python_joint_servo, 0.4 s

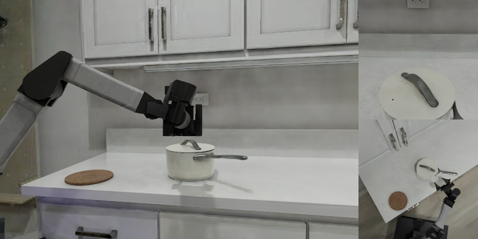R joints -21 125 100 6 -64 -18, 571 -67 188, 71 69 -14, 70 -72 0, 74. Camera 87 -686 283, 60 80 -5, 80 -60 -1
arm.servo_j([-0.375, 2.187, 1.738, 0.108, -1.122, -0.315])
arm.gripper.move(0.074)

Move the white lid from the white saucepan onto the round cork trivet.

arm.servo_j([-0.370, 2.205, 1.733, 0.110, -1.135, -0.312])
